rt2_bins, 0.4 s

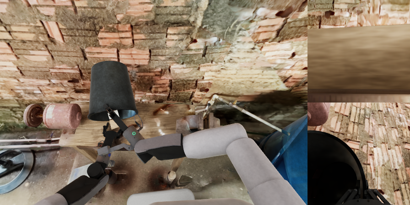R 500 226 240, 76 61 21, -25 -1 97, 6. L 512 234 26, 96 -20 -17, 21 98 0, 70. Camera 119 54 837, 54 -5 -84, -9 -100 0

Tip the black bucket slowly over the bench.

0 123 129 127 130 122 128 255 128 128 128 128 128 128 0
